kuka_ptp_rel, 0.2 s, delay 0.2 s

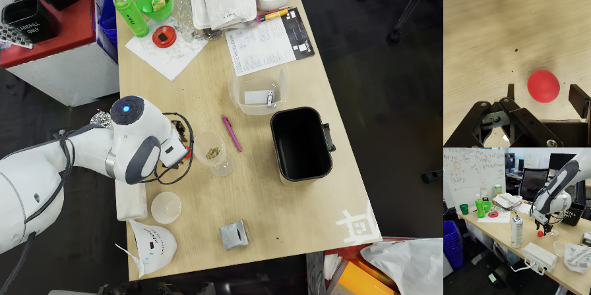R joints 18 44 -17 -111 27 153 76, 613 -14 46, 3 0 -100, 99 -11 3, 67. Camera 386 -284 825, 29 17 -94, 3 -99 -17

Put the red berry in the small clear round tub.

PTP_REL {A1 -0.19, A2 0.05, A3 0.20, A4 -0.05, A5 0.06, A6 0.18, A7 -0.20}
GRIP(66.5)
